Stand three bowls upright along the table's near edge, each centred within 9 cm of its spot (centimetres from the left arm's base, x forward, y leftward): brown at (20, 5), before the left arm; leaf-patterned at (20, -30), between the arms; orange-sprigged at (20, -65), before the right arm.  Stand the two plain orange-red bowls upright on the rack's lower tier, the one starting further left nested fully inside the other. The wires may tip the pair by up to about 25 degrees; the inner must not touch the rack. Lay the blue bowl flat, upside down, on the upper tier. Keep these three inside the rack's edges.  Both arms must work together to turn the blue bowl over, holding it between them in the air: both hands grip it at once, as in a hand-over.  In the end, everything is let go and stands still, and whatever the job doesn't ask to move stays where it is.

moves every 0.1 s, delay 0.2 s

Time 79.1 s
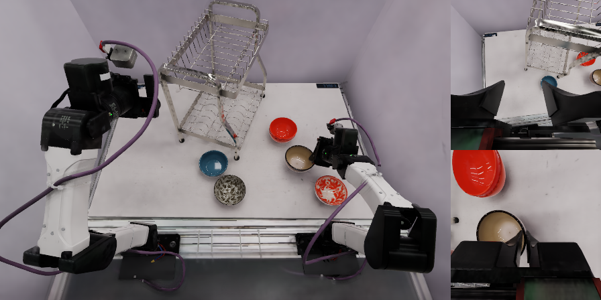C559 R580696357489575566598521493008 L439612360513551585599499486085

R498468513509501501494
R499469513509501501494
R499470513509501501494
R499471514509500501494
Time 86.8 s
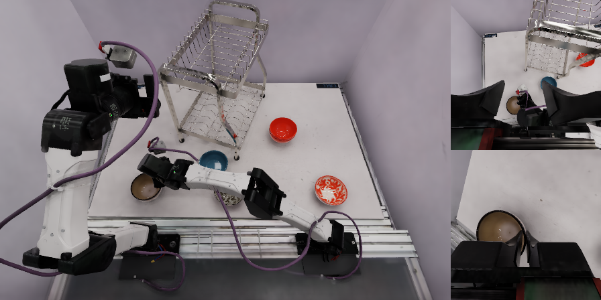C559 R430702341449572548583526549008 L439612360513550586599498486085

R503500502504501498494
R502500502503501499536
R502500502502501499536
R503500502501501499530
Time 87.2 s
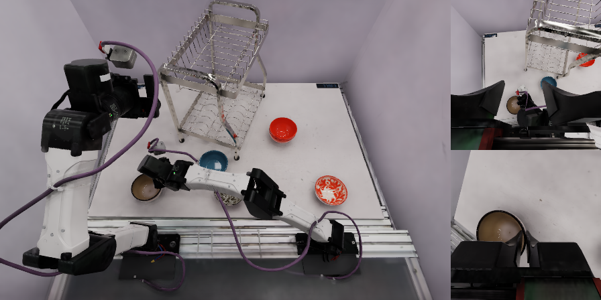C559 R429703341449571549583525550010 L439612360513550586599498486085

R507503500500500497500
R507504499500500497500
R506502499500500497500
R503496499
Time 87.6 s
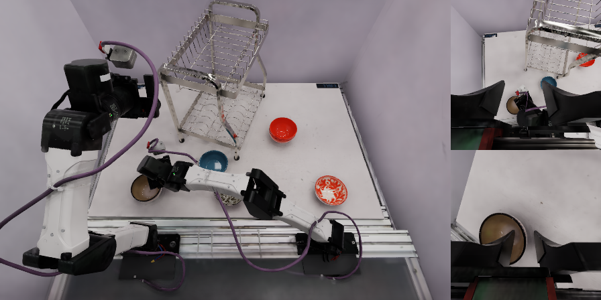C559 R429704342450570551583524549042 L439612360513550586599498486085

R502493500
R501493499
R501493499
R500493499
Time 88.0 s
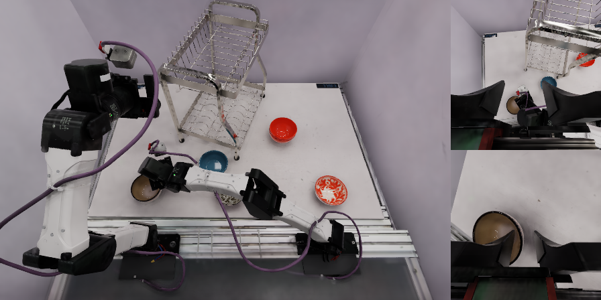C559 R430705342451571551584523549042 L439612360513550586599498486085

R499493500
R499495500
R498496500
R498497500
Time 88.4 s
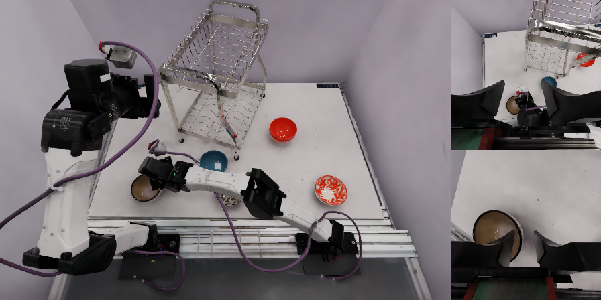C559 R431704342451571551584523549042 L439612360513550586599498486085

R498498500
hold
hold
hold
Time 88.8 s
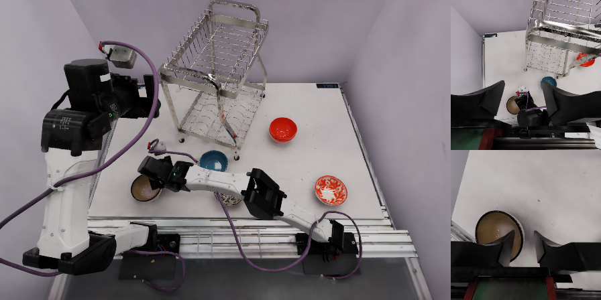C559 R430703342451570551584523549042 L439612360513550586599498486085

hold
R499481502500500502500
R498462504501500505500
R501455504502499504500
R506457504502498501500
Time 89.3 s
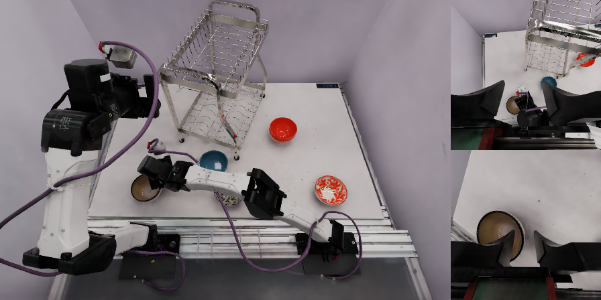C559 R429699342449569551583524550042 L439612360513550586599498486085

R522467502502496493500
R535478501501495486500
R541491499501495482500
R547502501500495478494
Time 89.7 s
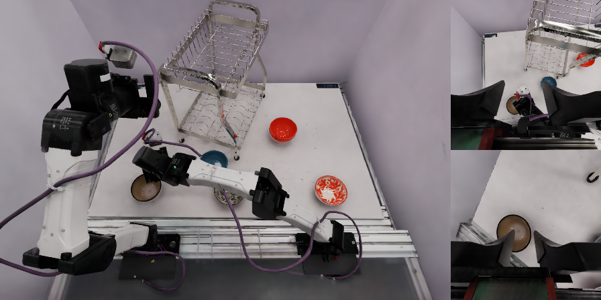C559 R431685342447567552582523553042 L439612360513550586599498486085

R551511505500496475494
R545517507500497477500
R548520511500498476500
R551518513501498476500
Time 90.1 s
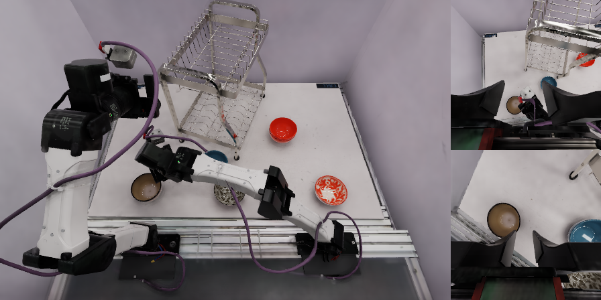C559 R442683340457575550581508558037 L439612360513550586599498486085

R545514512501498479500
R546516514501498478500
R544519514500499478500
R543524514499499477500
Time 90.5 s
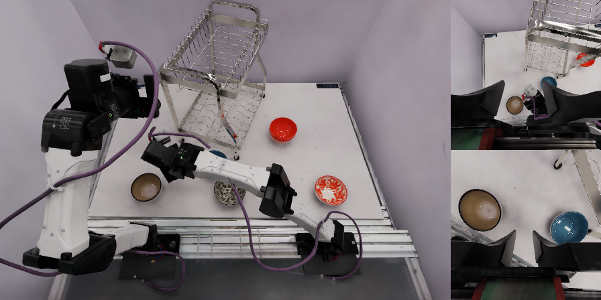C559 R452683343468581550580494560037 L439612360513550586599498486085

R536522512499500481500
R530523511499500483500
R526525510499500485500
R524526509498500485500
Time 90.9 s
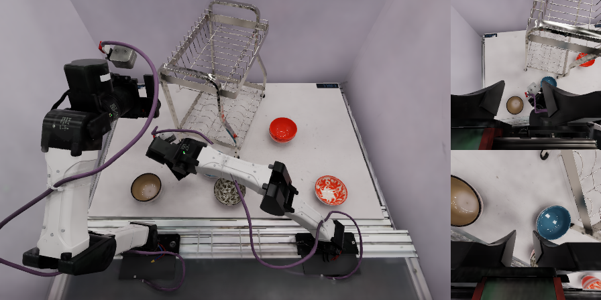C559 R461685345479584550577482562037 L439612360513550586599498486085

R522527509498500486500
R522529509498501486500
R520530509498501486500
R519531508497501486500
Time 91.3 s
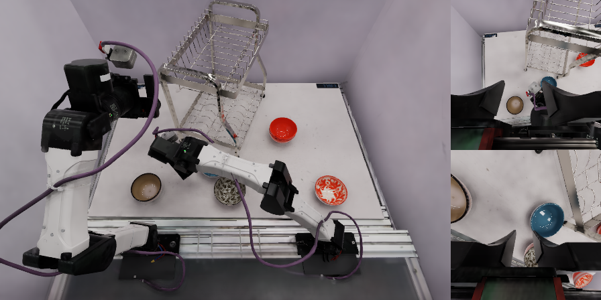C559 R465685346484585550574477563037 L439612360513550586599498486085

R519532508497501486500
R517532508497501487500
R516531507497502489500
R513529506498502491500
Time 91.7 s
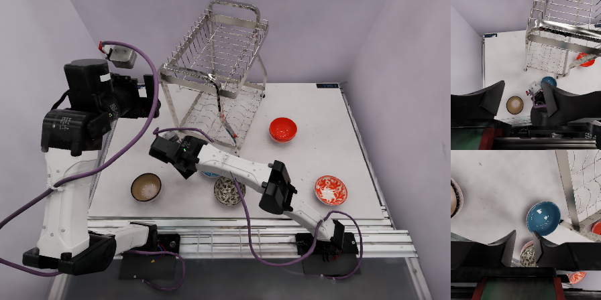C559 R467686346488586550572473564037 L439612360513550586599498486085

R511527506498502492500
R511527506498502492500
R511527506498502492500
R510527505498502492500
R508523503498501493500
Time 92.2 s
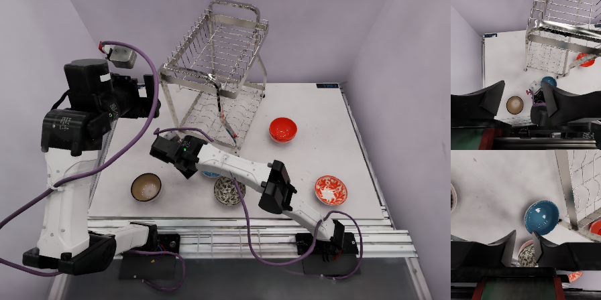C559 R468687347490586550572472564037 L439612360513550586599498486085

R505514500498501496500
R503503498
R501496498
R500496498
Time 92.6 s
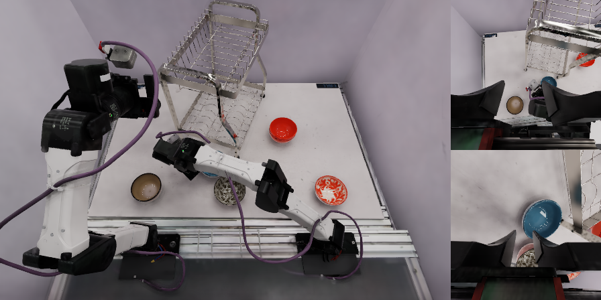C559 R470694348496588548571468563037 L439612360513550586599498486085

R500495499
R499495499
R499495499
R499495499
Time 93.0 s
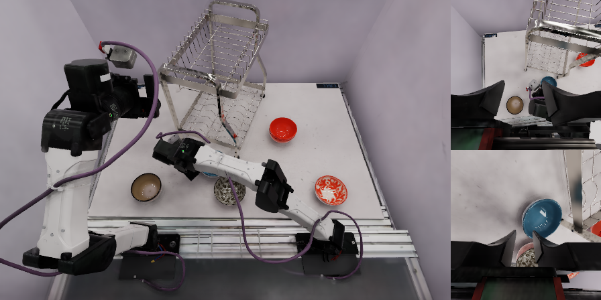C559 R471694348497588548570468563037 L439612360513550586599498486085

R498495500
R498495500
R498495500
R498496500
R498496500
R498496500
R498496500
R498496500
R498496500
R498496500
R498509504
R498522507501499503500
R501533509
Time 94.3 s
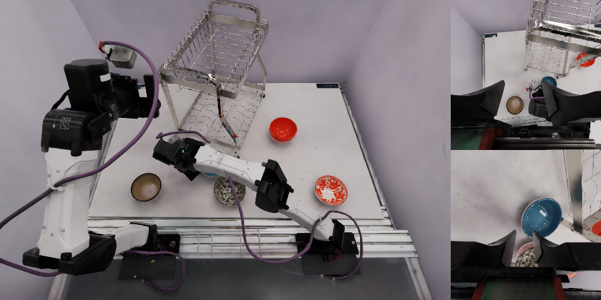C559 R471694348497588548571468563037 L439612360513550586599498486085

R503539511
R497528511501499503500
R494516509501498503500
R492506506501498503500
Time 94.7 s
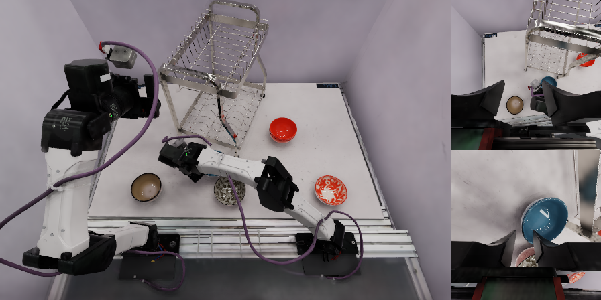C559 R474704349498588547571468562037 L439612360513550586599498486085

R495506503
R498506501
R500507501
R501507500500498499464
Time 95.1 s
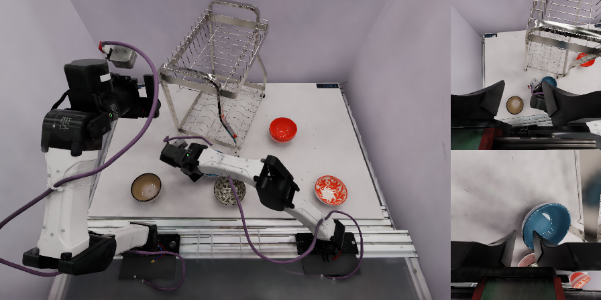C559 R472704351495587549573470562037 L439612360513550586599498486085

R502507500500498498464
R502504500500499499477 L504502499499500497500
R501501501500500499495 L509504497499499493500
R501501501500500500495 L514505494499499487500
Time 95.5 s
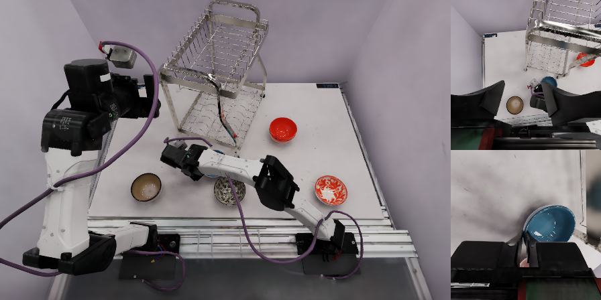C559 R472705351495588548571470563007 L439612360513550586599498486085

R501501501500500500495 L519506491499498483500
R498490502501500501495 L525507492499497477500
R495478504502500503495 L531507494499497473500
R495465500505499506495 L534509496497497470500
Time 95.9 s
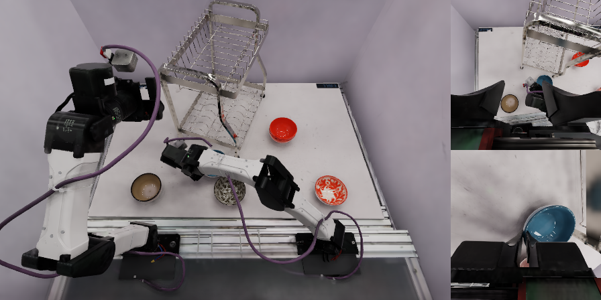C559 R472705351494587548571470564007 L442615358516551584599488489085

R495452497508498509495 L536510499496496469500
R493444488511497511495 L534507500496497471500
R489439482514497514495 L531505499497497473500
R484442477516498515495 L527502499498497475500
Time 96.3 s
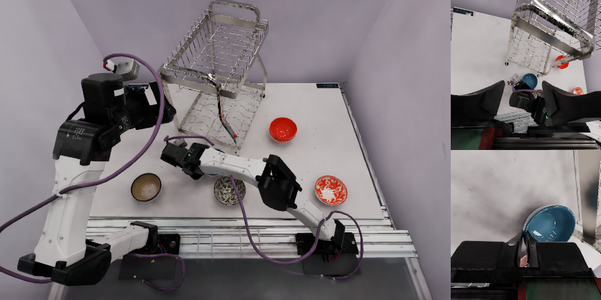C559 R473699350491586549572471564007 L451621356525552582593463495085

R484452470516499515495 L526501498498497476500
R488461466515502515495 L526500498498498476500
R492465466514504515495 L526500498497498477500
R495466466514506517495 L525501498497498477500
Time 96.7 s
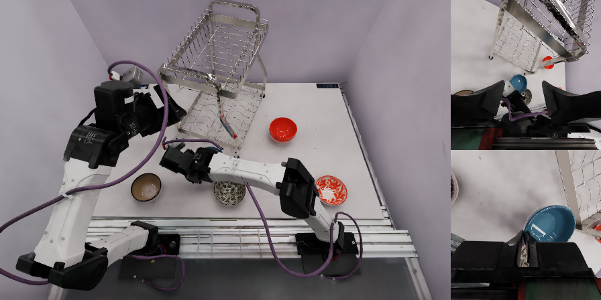C559 R470686340478579557571473565007 L457624355532550580584445501085

R496466466514507519495 L526501498497498477500
R498467465513508520495 L525501498497498477500
R502465467512509522495 L526500498496498476500
R505462469511510525495 L526499498496498475500
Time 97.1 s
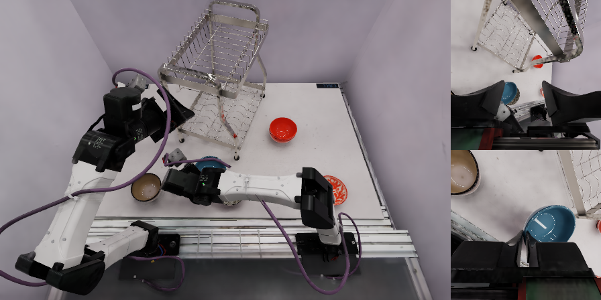C559 R471681327471572563574475563007 L463628354539548579572431507085

R506464476510511524495 L524498498496498478500
R509457486509512527495 L525498496496498476500
R510452493507513531495 L527498496495498474500
R516449502505514532495 L530503496493498471500
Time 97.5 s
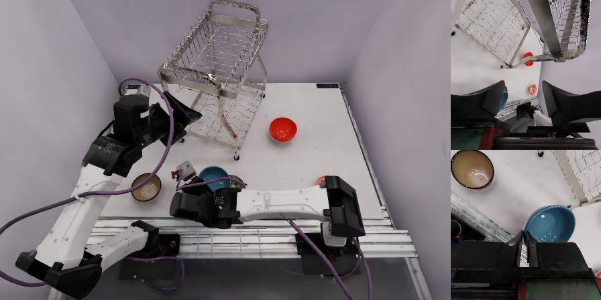C559 R474676317463563568579483559007 L469631354544546577560421513085

R517444507504514534495 L531504497491498470500
R508454508504511527495 L524499499494498477500
R508458510503510527495 L523498500494498477500
R510460513502510526495 L524498500494497476500
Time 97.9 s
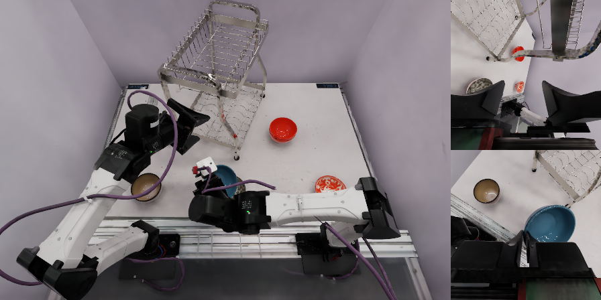C559 R481662316453549573586505551007 L477636352552543574538411524085

R508470511501509521495 L520500499495498479500
R511460515501510525495 L514498499497499485500
R511455517501511528495 L506490501500499490500
R509465514501509523495 L503488500502500493500
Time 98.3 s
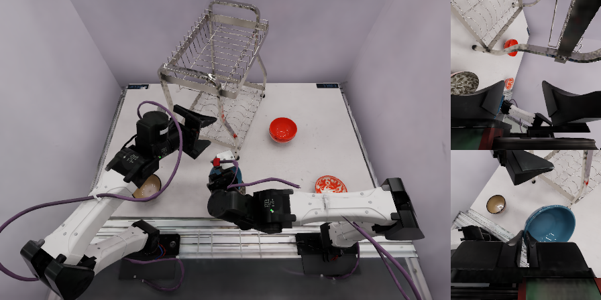C559 R485656317449542575586517548007 L482639352556540572525408531085

R510459517501509525495 L503492499502501496500
R510456518500509528495 L502493498502501497500
R507466515500508523495 L502495498
R507461517500507526495 L501498498
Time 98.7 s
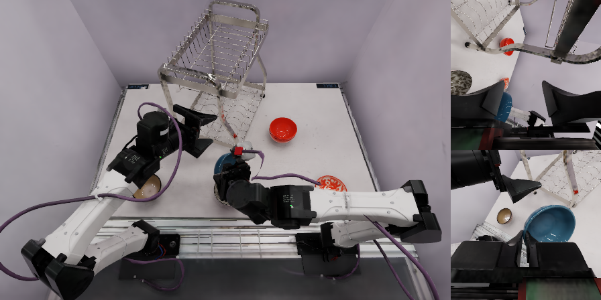C559 R490646321447531579584535542007 L483637352558536573519407531085

R505457518500506528495
R502465515500505524495 L501503499
R501463515500504525495 L501502500
R497463511500502524495
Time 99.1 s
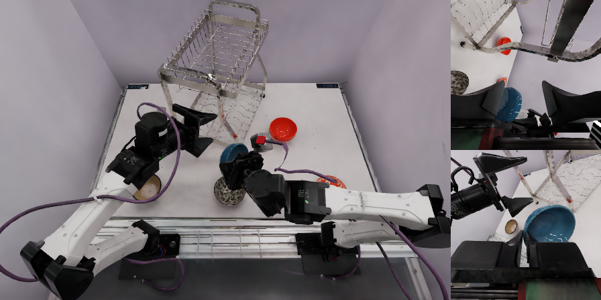C559 R496638327449521584579550536007 L483636352559534573517406530085

R497466513500502524495
R496470510500501520495
R494472509500500520495
R492475508500500518495
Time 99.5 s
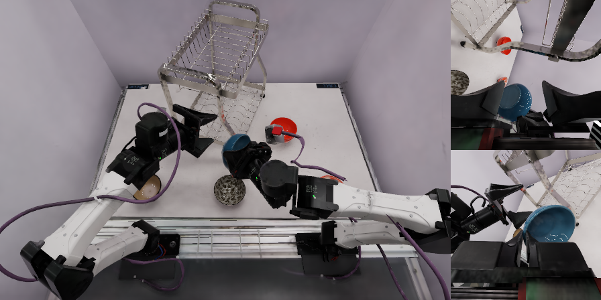C559 R498632331450513586572561533007 L483636352559534573518406530085

R492478509500500518495
R492479507500500517495
R492480507500499516495
R491479506500499515495
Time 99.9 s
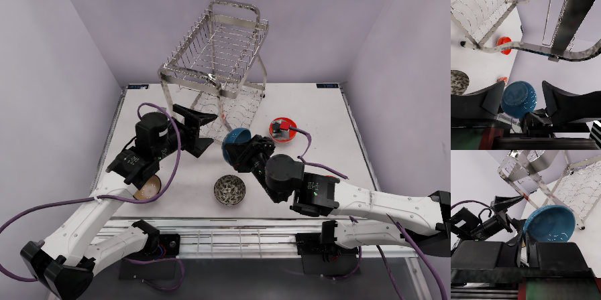C559 R498630334451508587568566532007 L483636352559534573518406530085

R492479507500499515495
R491481505500499514495
R490483503500498513495
R490485501500498511495
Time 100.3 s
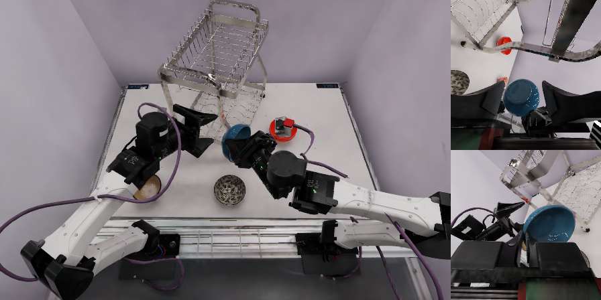C559 R499627337453505588563571530007 L483636352559535573518406530085

R489487499501498509495
R490489499501498508495
R490489499501498508495
R490490499500498507495
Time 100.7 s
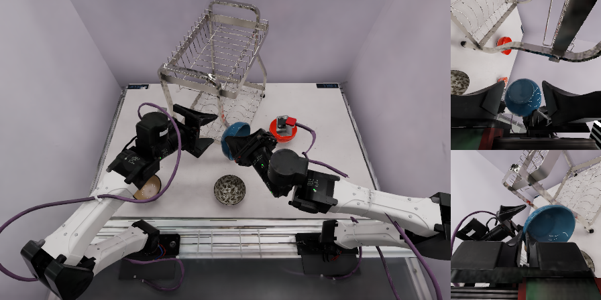C559 R499626337453504588561573530007 L483636352559535573518406530085

R491491499500498507495
R492493499500498505495
R495492499500498504495
R498493499
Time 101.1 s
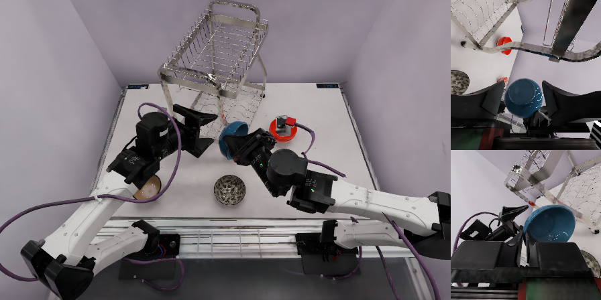C559 R497625338452502588558576530007 L483636352559535573518406530085

R499494499
R500495500
R500496500
R500496500
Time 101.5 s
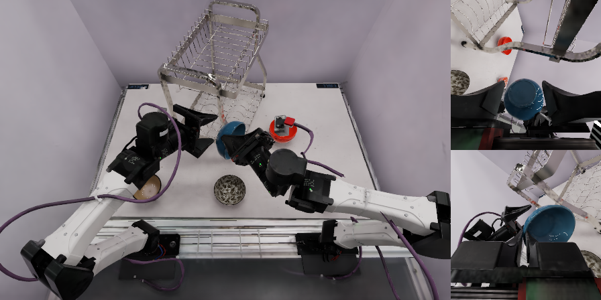C559 R496625337451501587556577531007 L483636352559535573518406531085

R500496500
R501496500
R501498500
hold
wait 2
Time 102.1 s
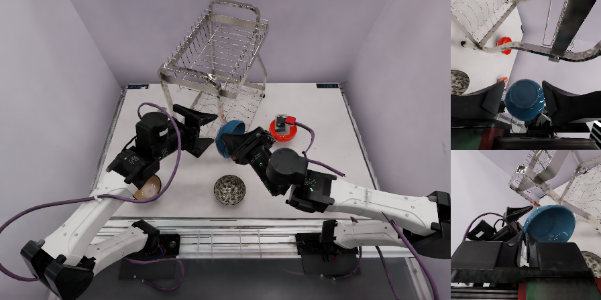C559 R496623337451500587555577531007 L483636352559535573518406530085

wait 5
L508500497500501499500
L516501495499501498500
L521501491498502497500
L520499493498500496500
L511496498499497496500
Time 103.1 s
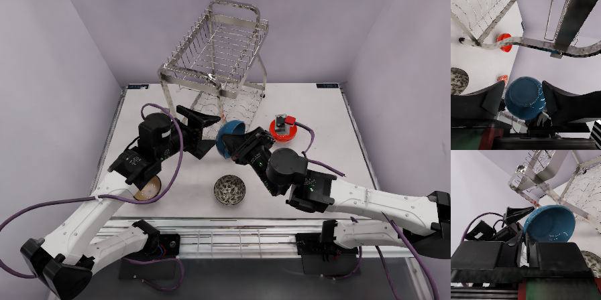C559 R496624337451500587555577531007 L488637349562536570519407531085

L505495502501496496500
L503495502501497497500
L503495502501498497500
L502496502
